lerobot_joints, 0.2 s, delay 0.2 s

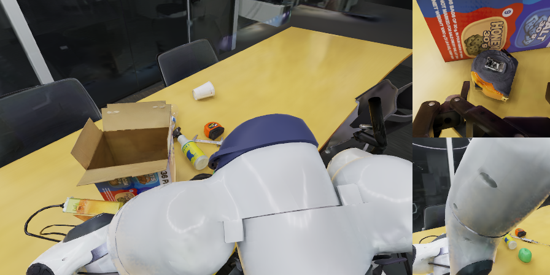R joints 80 50 -36 -105 -27 134 -58, 519 343 71, 47 -56 -68, -76 -65 1, 90. Camera 57 422 780, 54 -51 -67, -69 -73 0
{"j1.pos": 79.7, "j2.pos": 49.7, "j3.pos": -35.7, "j4.pos": -104.6, "j5.pos": -26.8, "j6.pos": 133.7, "j7.pos": -58.3, "grip.pos": 100}

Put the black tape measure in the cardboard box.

{"j1.pos": 74.0, "j2.pos": 56.7, "j3.pos": -34.7, "j4.pos": -101.0, "j5.pos": -26.0, "j6.pos": 139.6, "j7.pos": -58.5, "grip.pos": 100}
